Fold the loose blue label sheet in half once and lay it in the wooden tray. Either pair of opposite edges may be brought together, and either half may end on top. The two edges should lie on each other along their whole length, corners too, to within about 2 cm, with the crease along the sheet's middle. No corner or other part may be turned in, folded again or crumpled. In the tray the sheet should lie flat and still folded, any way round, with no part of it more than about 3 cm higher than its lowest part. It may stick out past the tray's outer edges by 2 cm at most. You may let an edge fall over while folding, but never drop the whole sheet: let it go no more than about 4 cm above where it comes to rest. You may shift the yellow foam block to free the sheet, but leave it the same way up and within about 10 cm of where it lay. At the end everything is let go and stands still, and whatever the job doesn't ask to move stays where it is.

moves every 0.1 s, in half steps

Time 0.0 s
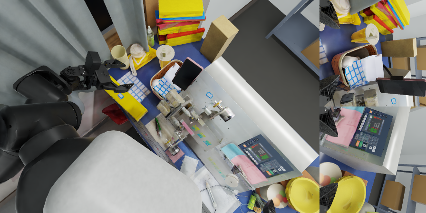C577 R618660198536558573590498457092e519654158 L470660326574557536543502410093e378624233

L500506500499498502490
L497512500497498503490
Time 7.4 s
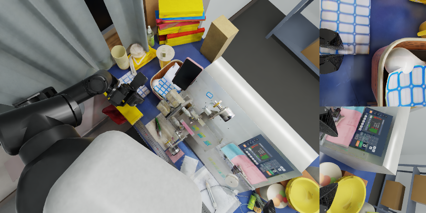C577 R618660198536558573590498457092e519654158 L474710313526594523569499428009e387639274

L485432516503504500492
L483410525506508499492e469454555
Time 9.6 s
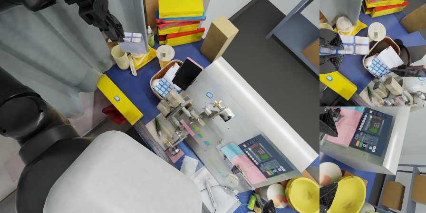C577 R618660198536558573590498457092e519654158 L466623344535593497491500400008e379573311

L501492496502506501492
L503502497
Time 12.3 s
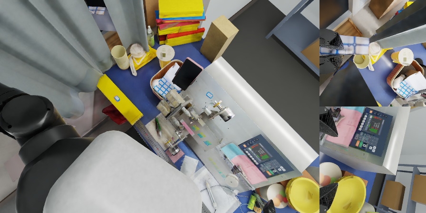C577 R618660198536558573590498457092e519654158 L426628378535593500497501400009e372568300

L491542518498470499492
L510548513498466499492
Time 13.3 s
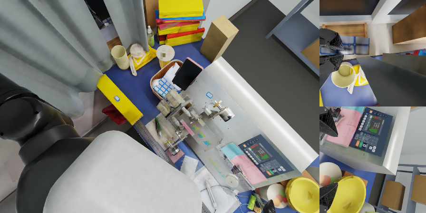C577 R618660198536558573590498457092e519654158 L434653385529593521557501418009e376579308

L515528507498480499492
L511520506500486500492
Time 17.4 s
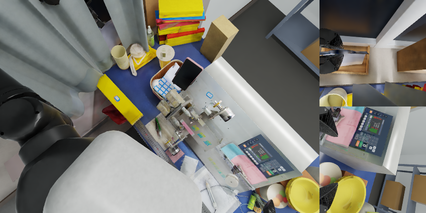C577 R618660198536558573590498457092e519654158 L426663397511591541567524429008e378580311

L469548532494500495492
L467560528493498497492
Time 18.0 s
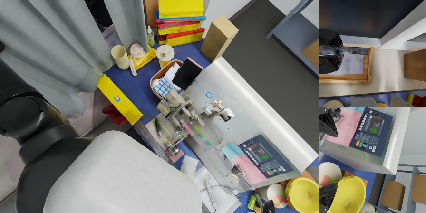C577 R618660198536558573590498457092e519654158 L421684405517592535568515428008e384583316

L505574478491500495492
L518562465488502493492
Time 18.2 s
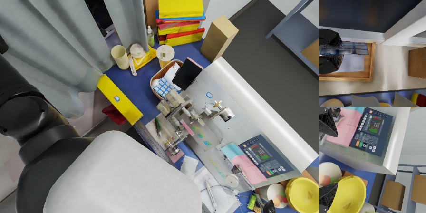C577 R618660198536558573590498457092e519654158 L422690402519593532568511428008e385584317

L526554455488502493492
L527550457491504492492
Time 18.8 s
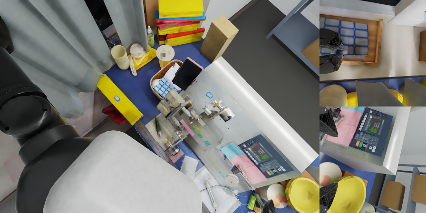C577 R618660198536558573590498457092e519654158 L429703394526593525567501426008e388587319

L503534487496502499492
L500522490
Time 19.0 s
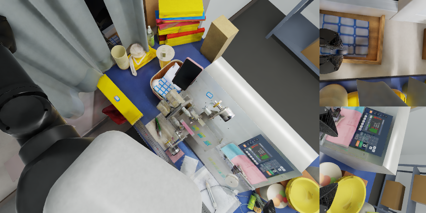C577 R618660198536558573590498457092e519654158 L429706393527593524567500426008e389587320

L497508495
hold
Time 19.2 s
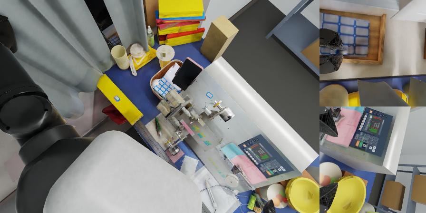C577 R618660198536558573590498457092e519654158 L429707393527594523567500425008e390588320

hold
hold
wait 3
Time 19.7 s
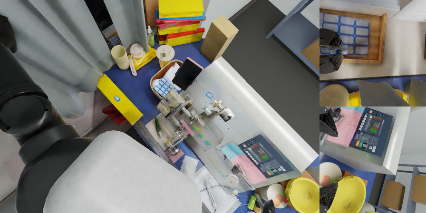C577 R618660198536558573590498457092e519654158 L429707392527594523567499425008e390588320

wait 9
L502500501500500500516
L502500501500500500516
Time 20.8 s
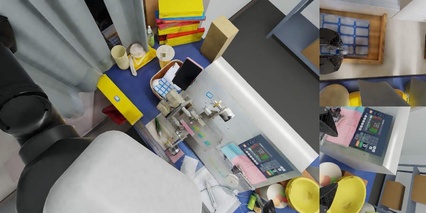C577 R618660198536558573590498457092e519654158 L429707392527594523567499425014e389588320

L500498500500500500513
L500498500502498501506
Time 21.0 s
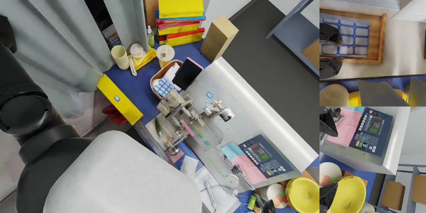C577 R618660198536558573590498457092e519654158 L429707392526594523567500426022e389587320

L500494500
L501492498
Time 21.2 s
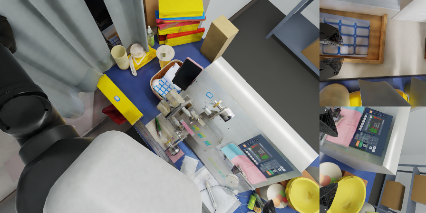C577 R618660198536558573590498457092e519654158 L429706392526594523567500426023e389587320

L500476503
L500462503
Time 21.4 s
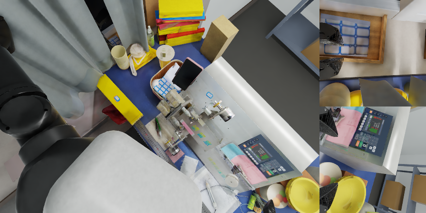C577 R618660198536558573590498457092e519654158 L428704392526594523567500426023e388586319

L503424505
L505394504
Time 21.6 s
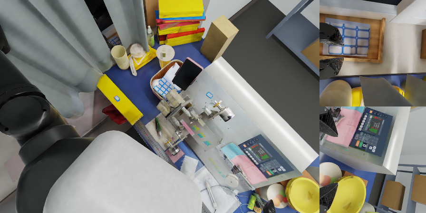C577 R618660198536558573590498457092e519654158 L428696391525594523567500426023e385584317

L508378509
L509378508
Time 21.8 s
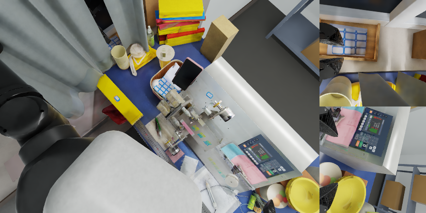C577 R618660198536558573590498457092e519654158 L428685391525594523567500426023e382582314

L514388501
L519396495505502497500
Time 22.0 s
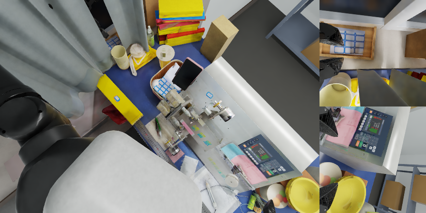C577 R618660198536558573590498457092e519654158 L429674391525594523567500426023e380581312

L532424470508504499500
L543448450512504502500
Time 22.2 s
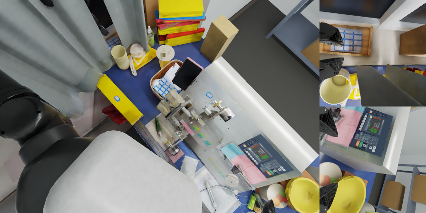C577 R618660198536558573590498457092e519654158 L432668387525593526567503425023e377580309

L557476423512506502500
L565488413513506503500
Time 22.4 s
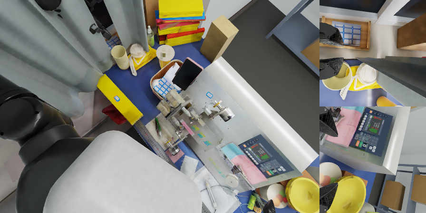C577 R618660198536558573590498457092e519654158 L438665379525592530566507425023e375580306

L565500406513506506500
L565500406515508504500e485518480
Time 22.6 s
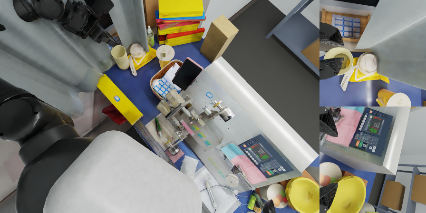C577 R618660198536558573590498457092e519654158 L445665370524591534564512424023e373580304

L563500407512508504500e489518486
L563500412510506503500
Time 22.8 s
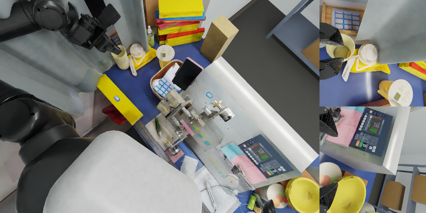C577 R618660198536558573590498457092e519654158 L451665362523590538563516424023e372582302

L549500436506504499500
L532502454
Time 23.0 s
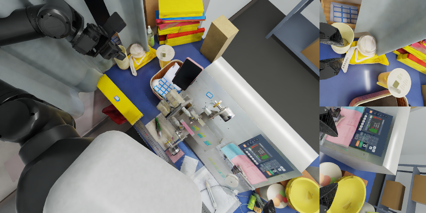C577 R618660198536558573590498457092e519654158 L455665356524589539562517423023e372582303

L511502480
L503502493
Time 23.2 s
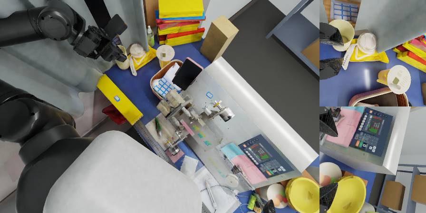C577 R618660198536558573590498457092e519654158 L457665354524589539562517423023e372582303

hold
hold
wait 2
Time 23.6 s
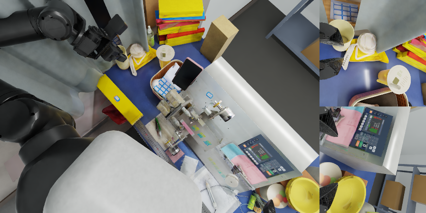C577 R618660198536558573590498457092e519654158 L457665354524589539562517423023e372582303

hold
hold
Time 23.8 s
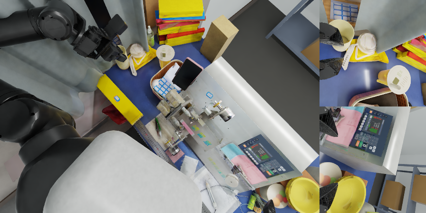C577 R618660198536558573590498457092e519654158 L457665354524589539562517423023e372582303

hold
hold
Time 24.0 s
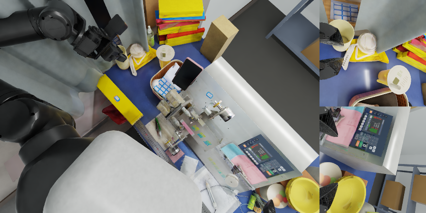C577 R618660198536558573590498457092e519654158 L456665354524589539562517423023e372582303

hold
hold
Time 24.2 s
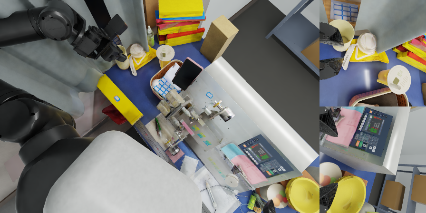C577 R618660198536558573590498457092e519654158 L456665354524589539562517423023e372582303

hold
hold
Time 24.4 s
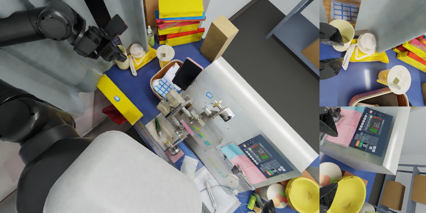C577 R618660198536558573590498457092e519654158 L456665354524589539562517423023e372582303

done
